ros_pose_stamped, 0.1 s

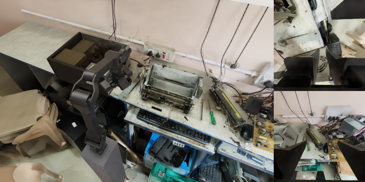R 349 -313 297, 77 0 -63, -1 -100 -2, 86. L 312 369 138, 11 19 -98, -92 38 -3, 17. Camera -191 -3 844, 57 27 -78, 43 -90 -1
right_pose: {position: {x: 0.3492, y: -0.3130, z: 0.2966}, orientation: {x: -0.903, y: 0.008, z: -0.429, w: 0.006}}
right_gripper: {position: 0.0860}
left_pose: {position: {x: 0.3119, y: 0.3693, z: 0.1382}, orientation: {x: -0.553, y: 0.826, z: 0.048, w: 0.098}}
left_gripper: {position: 0.0175}

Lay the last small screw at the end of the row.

right_pose: {position: {x: 0.3490, y: -0.3130, z: 0.2967}, orientation: {x: -0.903, y: 0.008, z: -0.429, w: 0.006}}
left_pose: {position: {x: 0.3607, y: 0.3810, z: 0.1230}, orientation: {x: -0.601, y: 0.791, z: 0.064, w: 0.095}}
left_gripper: {position: 0.0186}
